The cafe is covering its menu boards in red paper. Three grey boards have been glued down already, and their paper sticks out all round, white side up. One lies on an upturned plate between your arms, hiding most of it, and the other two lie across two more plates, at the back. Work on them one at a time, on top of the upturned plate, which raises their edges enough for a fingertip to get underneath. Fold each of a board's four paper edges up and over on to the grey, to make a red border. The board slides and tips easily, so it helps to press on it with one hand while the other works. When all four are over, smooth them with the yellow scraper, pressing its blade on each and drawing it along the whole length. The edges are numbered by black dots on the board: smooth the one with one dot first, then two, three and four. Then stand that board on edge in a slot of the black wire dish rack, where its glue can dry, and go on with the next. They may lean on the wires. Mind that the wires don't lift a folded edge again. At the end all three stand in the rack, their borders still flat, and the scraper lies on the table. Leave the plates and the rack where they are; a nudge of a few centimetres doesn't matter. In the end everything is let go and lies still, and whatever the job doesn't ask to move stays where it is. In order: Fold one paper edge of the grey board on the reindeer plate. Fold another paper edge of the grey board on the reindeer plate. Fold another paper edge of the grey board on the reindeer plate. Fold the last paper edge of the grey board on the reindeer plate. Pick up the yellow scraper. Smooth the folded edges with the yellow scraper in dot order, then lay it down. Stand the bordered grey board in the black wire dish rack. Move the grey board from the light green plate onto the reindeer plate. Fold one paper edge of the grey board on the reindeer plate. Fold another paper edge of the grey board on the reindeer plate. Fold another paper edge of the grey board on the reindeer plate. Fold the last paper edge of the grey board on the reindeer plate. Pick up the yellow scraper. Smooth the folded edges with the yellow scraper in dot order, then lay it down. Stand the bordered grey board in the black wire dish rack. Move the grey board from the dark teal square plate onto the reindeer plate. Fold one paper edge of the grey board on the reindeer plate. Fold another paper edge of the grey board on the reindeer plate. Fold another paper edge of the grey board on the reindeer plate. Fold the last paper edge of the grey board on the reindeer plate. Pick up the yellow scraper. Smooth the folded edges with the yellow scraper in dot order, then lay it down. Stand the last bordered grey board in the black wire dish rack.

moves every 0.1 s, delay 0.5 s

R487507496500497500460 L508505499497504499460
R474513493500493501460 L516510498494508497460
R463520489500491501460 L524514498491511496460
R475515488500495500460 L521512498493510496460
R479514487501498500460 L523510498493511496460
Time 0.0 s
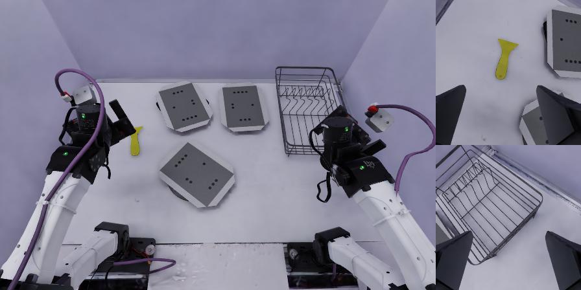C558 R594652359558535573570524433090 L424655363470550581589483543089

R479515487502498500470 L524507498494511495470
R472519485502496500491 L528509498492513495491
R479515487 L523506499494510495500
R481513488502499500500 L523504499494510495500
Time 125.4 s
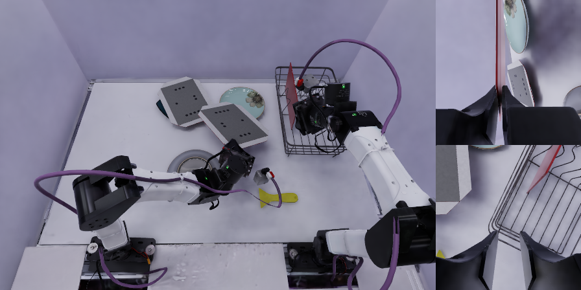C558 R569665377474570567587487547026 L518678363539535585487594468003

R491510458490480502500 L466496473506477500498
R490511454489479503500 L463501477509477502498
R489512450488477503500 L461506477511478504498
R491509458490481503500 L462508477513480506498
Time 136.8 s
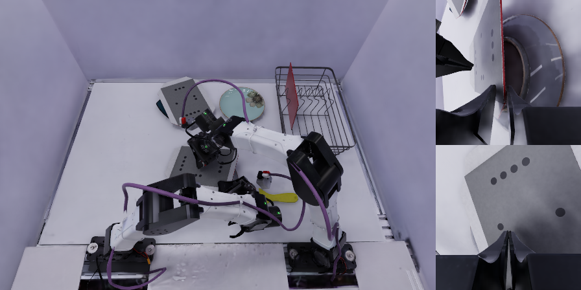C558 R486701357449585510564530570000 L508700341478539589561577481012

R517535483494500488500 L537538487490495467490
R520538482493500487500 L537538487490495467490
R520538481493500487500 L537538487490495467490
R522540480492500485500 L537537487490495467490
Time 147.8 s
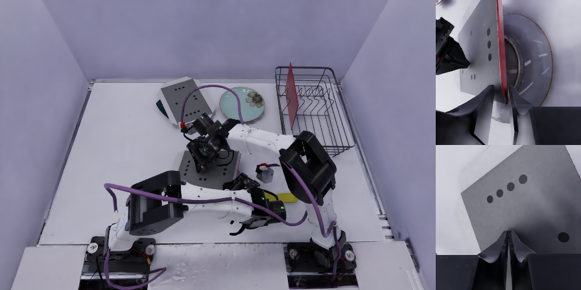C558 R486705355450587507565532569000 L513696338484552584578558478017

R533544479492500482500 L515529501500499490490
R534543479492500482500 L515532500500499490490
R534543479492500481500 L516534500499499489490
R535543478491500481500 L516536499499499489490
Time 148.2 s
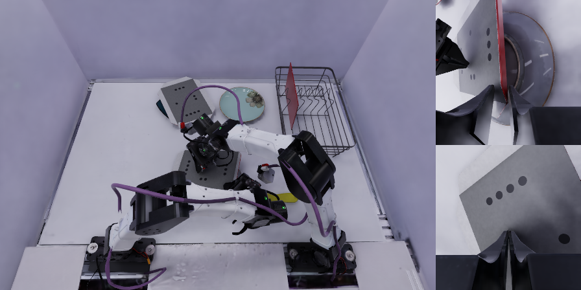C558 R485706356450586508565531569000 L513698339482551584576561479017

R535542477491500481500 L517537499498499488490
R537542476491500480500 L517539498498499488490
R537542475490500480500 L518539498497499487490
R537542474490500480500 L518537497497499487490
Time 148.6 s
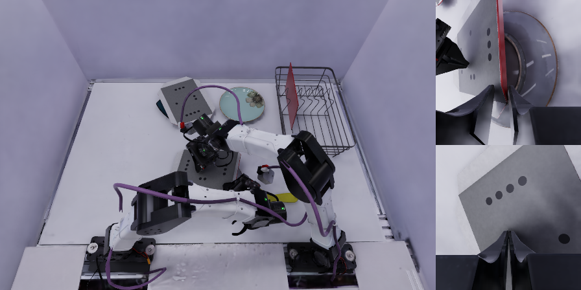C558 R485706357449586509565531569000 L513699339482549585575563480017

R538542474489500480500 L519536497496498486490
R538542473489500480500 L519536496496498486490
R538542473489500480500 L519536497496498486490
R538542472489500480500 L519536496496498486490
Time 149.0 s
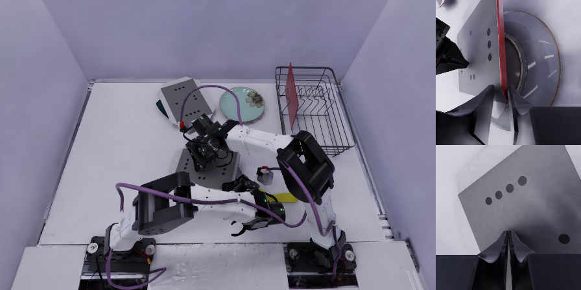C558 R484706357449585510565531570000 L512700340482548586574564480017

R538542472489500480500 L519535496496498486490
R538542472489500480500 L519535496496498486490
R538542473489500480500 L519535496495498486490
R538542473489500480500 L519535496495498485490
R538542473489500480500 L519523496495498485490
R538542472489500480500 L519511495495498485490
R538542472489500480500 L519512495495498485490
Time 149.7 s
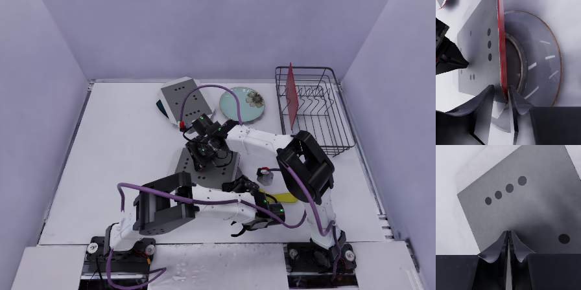C558 R484706358449585510565531570000 L512701340482547586574565481017

R538542473489500480500 L519512495495498485490
R538542472489500480500 L519512496495498485490
R538542472489500480500 L519513496495498485490
R538542473489500480500 L519513496495498485490
R538541473489500480500 L519512495495498485490
R538542473489500480500 L519506492500504482490
R538542472489500480500 L519500488504509479490
R538542472489500480500 L512493490506505480490
R538541472489500480500 L508486492508500483490
R538541474490500480500 L513484500501494487490
R537541475490500481500 L515480504495491489490
R537541476491501480500 L519487506493492491490
R535543479491501481500 L521497506495495493490
R535547479491501481500 L516512504499499495490
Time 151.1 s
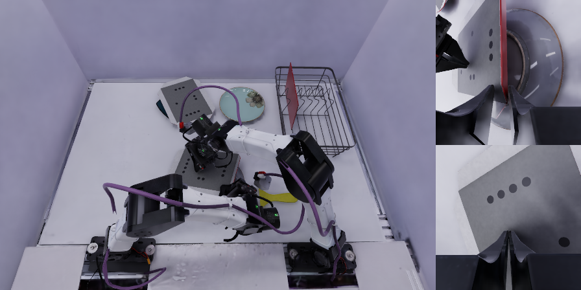C558 R484706357449586509565531570000 L511700337488546588575563477017

R535546479491501481500 L510525502
R533544479492501482500 L509529501501500496490
R533543479492501482500 L509526501501500494490
R534542479492501482500 L510528501500499493490
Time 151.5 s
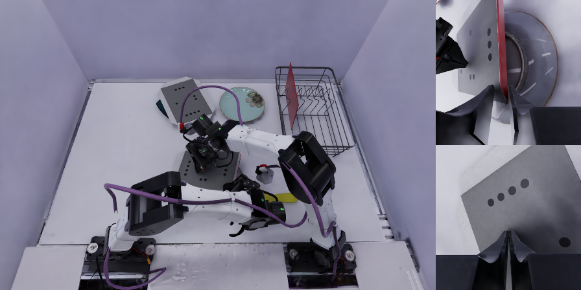C558 R485705356450586508564531570000 L514696338485553584580556479017

R534542479491501482500 L510530501500499493490
R535541478491501481500 L511532500500499493490
R535541477491501481500 L511534500500499492490
R536541476490501481500 L512536499499499492490
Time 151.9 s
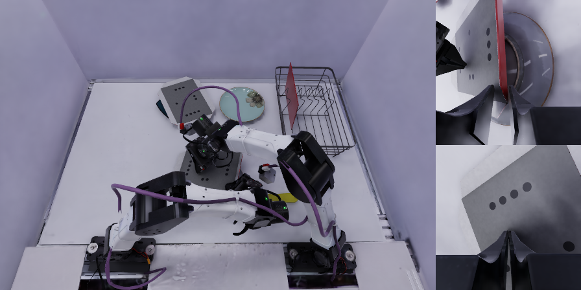C558 R485706356450586508565531570000 L515698338484552584578559478017

R536540476490501481500 L512537499498499491490
R537540475490501480500 L512539498498499491490
R537540474489500480500 L513539498497499490490
R538540473489500480500 L513538497497499490490
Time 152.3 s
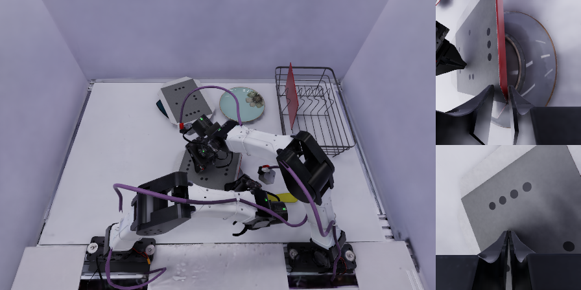C558 R484706357449586509564531570000 L514699339483550585577561479017

R538540473489500480500 L514537497496499489490
R538540472489500480500 L514536497496498489490
R538540472488500480500 L514536497496498489490
R538540472488500480500 L514536497495498489490
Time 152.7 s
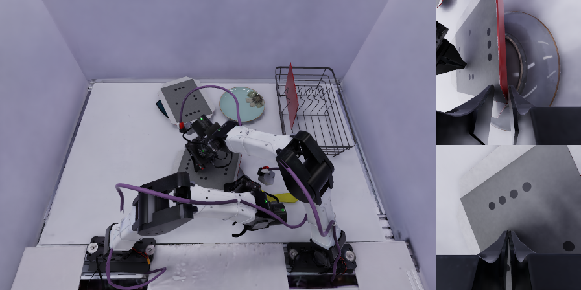C558 R484707357449585510565530570000 L514700339483548586576562480017

R539540472488500480500 L514536497495498489490
R539540471488500480500 L514536497495498489490
R538540471488500480500 L514536496495498489490
R529530478491500485500 L511531497496499491490
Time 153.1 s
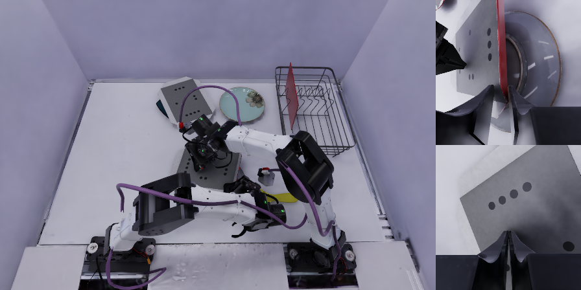C558 R484707358449585511565530570000 L514701339483547587575563480017

R519520486494500490500 L507526498498499494490
R519520486494500490500 L507526498498499494490
R510511492497500495500 L504521499499500497490
R501501499500500500500 L500516500500500500490
L500516500
R502487499 L500511500502503504490
R503472501 L500506500503505508490
R503463502 L499503501504507511490
R500450505 L498500503506509515490
R500443506 L498498503508511518490
R502444504 L498498503510511518490
R507443506 L496496504512512521490
R512443506 L494495506513513524490
R512452505 L493496507512511522488
R516455507 L493493508513511523489
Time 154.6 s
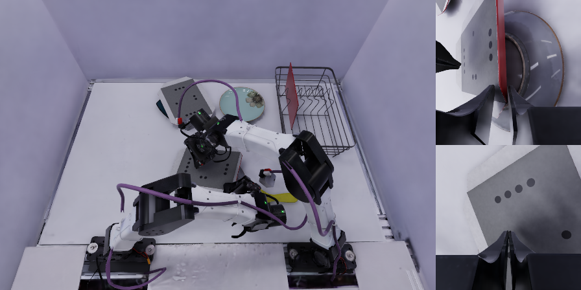C558 R484700358451587510566529570000 L514700339484546587571567478015

R520460506 L493489508514512524490
R523457508500498503500 L492485508514512526491
R521456510501498504500 L491482507513511526492
R517462507500498504500 L493478507512509522493
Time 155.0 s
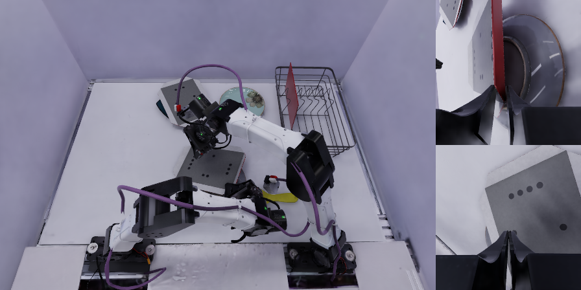C558 R486686363452587512566528569000 L514699339488540591558577474011

R509472500499497503500 L492474507511507522494
R502481495499497503500 L490471507510506521495
R499489492499497503500 L490470507510505520500
R497490493499497504500 L490475506509504516500
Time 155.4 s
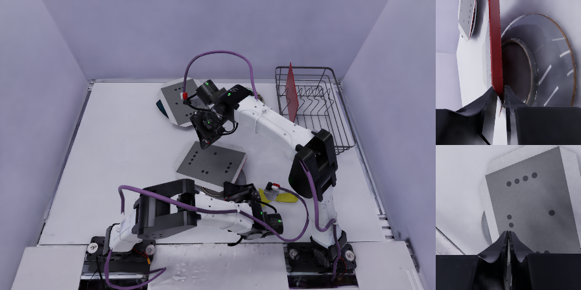C558 R492678367453587512568527569000 L513698340490532594539588474006

R496489494500498504500 L490476506509503515500
R496489494500498504500 L489476505509502515500
R497489495500498504500 L488474506510502517498
R498490496500499503500 L487472506510503517498
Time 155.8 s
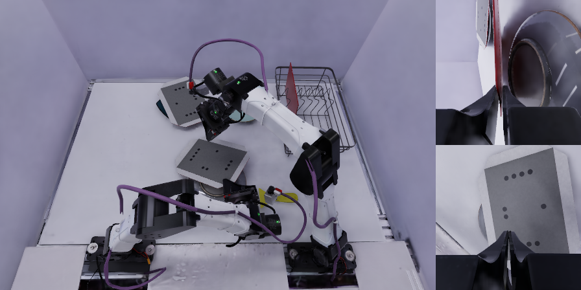C558 R496674369454588512568526569000 L512695341491527596524594475003

R499490497 L486470506511503518498
R500491498 L486470506511502517498
R500491499 L489472506512501514498
R500491500 L489475506512500512498
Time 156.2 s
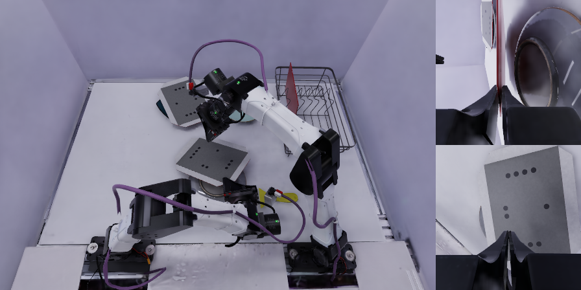C558 R495674368453587511567528569000 L512694342492527596519595474003

R500492500 L489476505512500510498
R500495501 L489476505512500509498
R499497501 L489477505512500509498
L489476505512500509498
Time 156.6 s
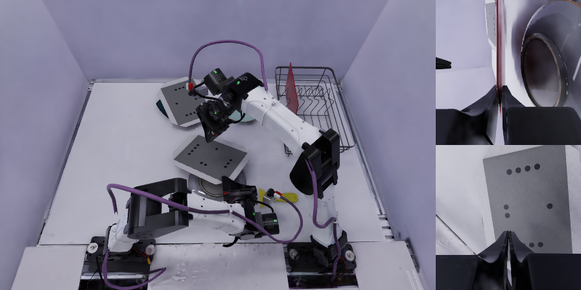C558 R495673367451587509566529570000 L511692342493527596509596473003

L491477505512499508498
L494479505511499505498
L496484504509499504498
R500502501 L496489503507499503498
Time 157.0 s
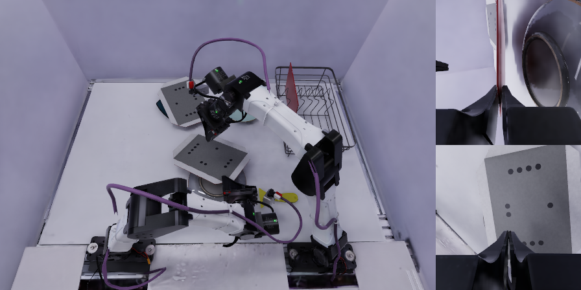C558 R495671367450586510565529570000 L510692342493527596507596474003

R500503501 L498492502505499501498
R500503501 L499496501
R500503501
R500503501
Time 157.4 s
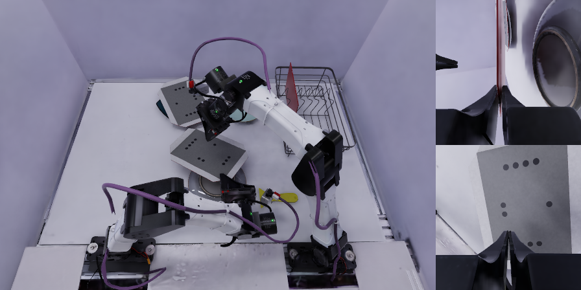C558 R495671367450586511565529570000 L509688343492521598501598479003

R500503501 L500502499
R500503500 L500503499
R500502501 L500502499
R500502501 L501502500
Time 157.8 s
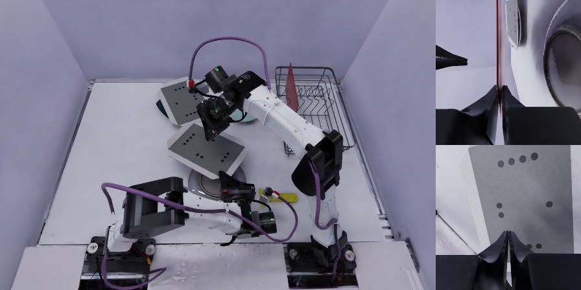C558 R495670367450586511565529570000 L508685343491516598500599484003

R500502501 L501502499
R500502500 L501502500
R500502500 L501502500
R500502501 L501502500
R500502501 L501502500
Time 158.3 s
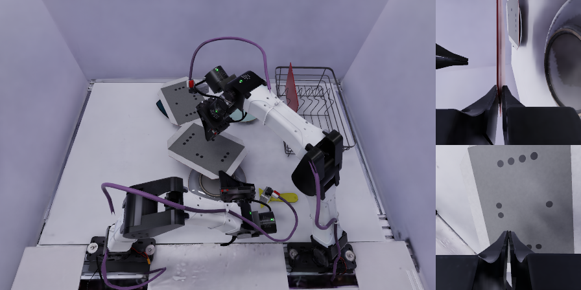C558 R495670367450586511565529570000 L508685343491516598500599484003

R500502501 L501502500
R500502500 L501502500
R500502501 L487504494
R500502500 L473506489498500501498
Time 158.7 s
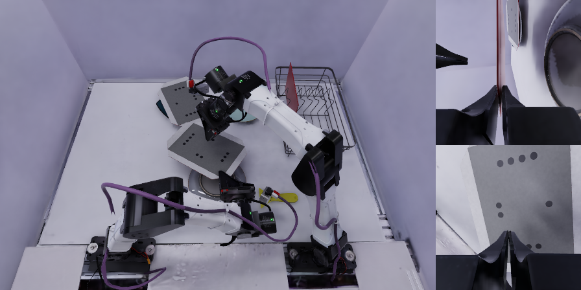C558 R495670367450586511565529570000 L508685343491516598501599484003

R500502500 L463507485
R499507496500501503500 L456505484
R499513491500502507500 L456503481498499500498
R499515488500503509500 L457503482
R498505487503502515500 L454503484
R494494492507500520500 L448504486497498501498
R494492493507499521500 L450502487497498501498
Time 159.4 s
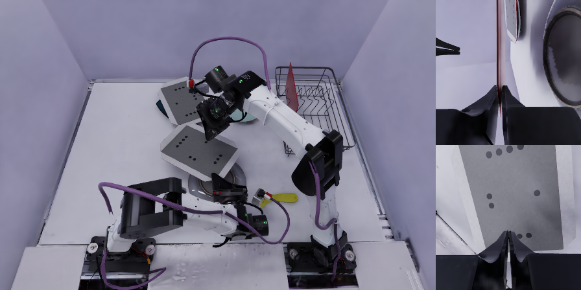C558 R495671367450586511565529570000 L499687341490516598499599484003

R495498493507499522500 L451497490497498501498
R496506493507499522500 L451493493497499502498
R498510491506499520500 L452492495497499503498
R494510490507499519500 L453488498497498502498
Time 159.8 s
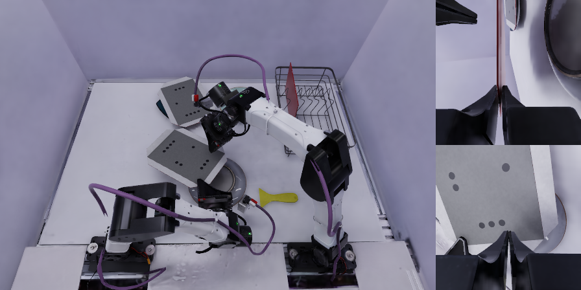C558 R498682361448585508566534567000 L487688337490515598500599485003

R489509490508499518500 L455487499498497503498
R489509489508500517500 L455488500498497504498
R488510492507499514500 L453488500498496505498
R486510496506499512500 L450487500498496506498
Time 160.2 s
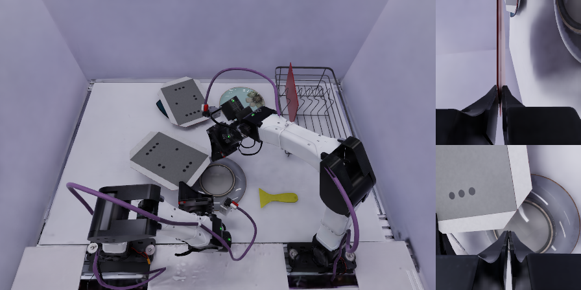C558 R500689355438578509562541567000 L474686335489516598502599485003

R485508498506498510500 L451488501499495506498
R487510499505498508500 L464493500499496507498
R491516498503498506500 L478497500498497508498
R493520498501498504500 L488500499498499509498
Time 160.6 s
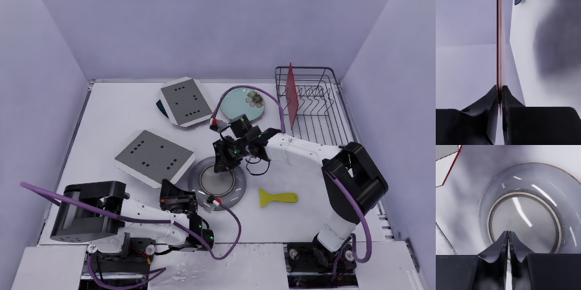C558 R501698352432572512559545567000 L464681334489516598506599485003

R494521497500498503500 L491502499498499508498
R500521493498498500500 L491502499498499508498
R505521489497499497500 L491502499498499508498
R513529483494499493500 L492502499498499507498
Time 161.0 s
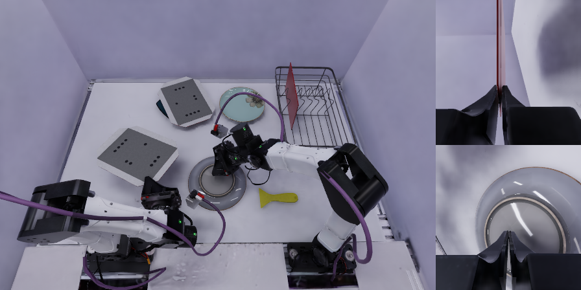C558 R499702352427567516557545569000 L453677335486516598508599485003

R519536480491500489500 L494502499498499505498
R508531486494499492500 L497502499499499504498
R496525493496499494500 L498502499
R491525495496499494500
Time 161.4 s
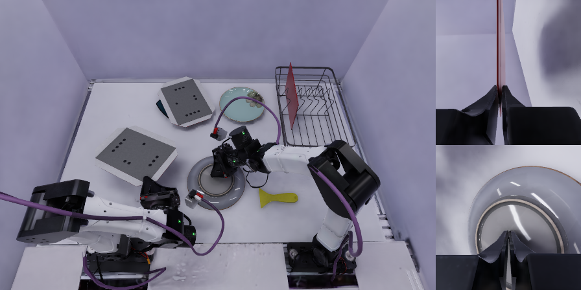C558 R498706352426566516556546569000 L452677335485516598507599485003

R489526496496500493500
R492527496495500492500
R494527496495501491500
R495528497494501490500
